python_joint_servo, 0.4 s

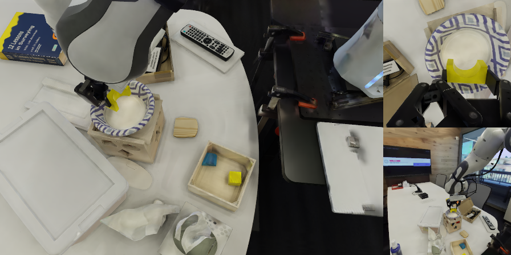R joints 48 36 -34 -117 29 145 17, 582 129 206, 2 -4 -100, 40 92 -3, 61. Camera 385 441 679, 4 -44 -90, -100 -7 -1
arm.servo_j([0.831, 0.636, -0.597, -2.039, 0.508, 2.539, 0.289])
arm.gripper.move(0.061)

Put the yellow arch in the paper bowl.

arm.servo_j([0.754, 0.714, -0.526, -1.971, 0.568, 2.554, 0.223])
arm.gripper.move(0.022)
